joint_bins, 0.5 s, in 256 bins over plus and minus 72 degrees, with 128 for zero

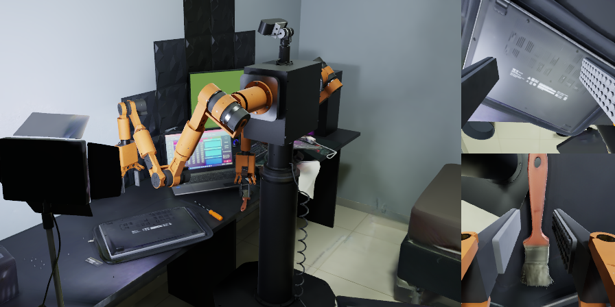R joints 134 -95 -149 -100 42 121 -39, 196 -44 51, 0 1 -100, 89 45 0, 32. L joints -119 -88 103 -109 -12 139 -20, 448 401 171, -3 1 -100, 1 -100 -1, 73. Camera -800 1445 897, 55 -76 -34, -81 -59 0

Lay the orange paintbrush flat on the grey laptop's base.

121 130 127 134 119 120 120 110 128 128 128 128 128 128 128 255
